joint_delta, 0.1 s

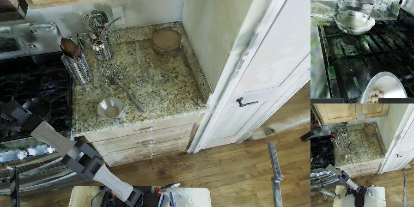R joints 57 128 119 -13 -18 -17, 312 560 155, 22 91 -34, 97 -18 16, 5. Camera -88 -86 966, 52 -1 -86, -2 -100 0

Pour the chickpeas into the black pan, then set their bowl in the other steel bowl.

R460500484570403610495
